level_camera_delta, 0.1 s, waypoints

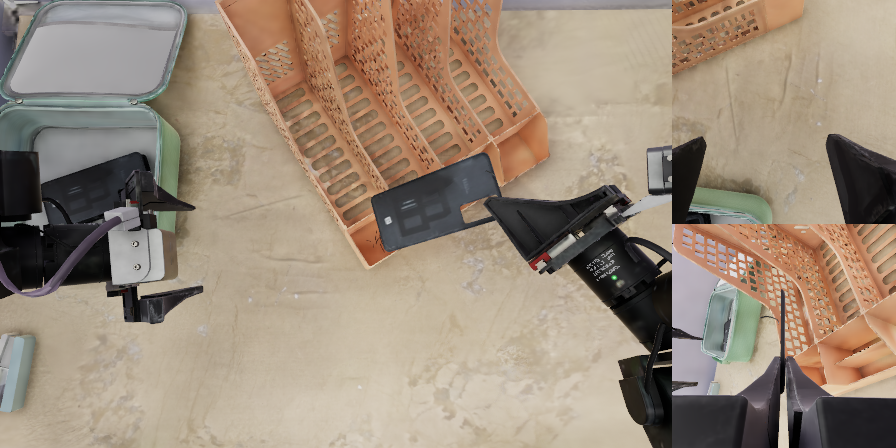R 168 493 89, -55 25 80, 60 79 16, 3. L -178 521 39, 80 59 11, 13 2 -99, 88. Camera 713, -2 99 13, 100 2 0

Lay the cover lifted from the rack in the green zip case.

R490500480500517505497 L508498498500499499501
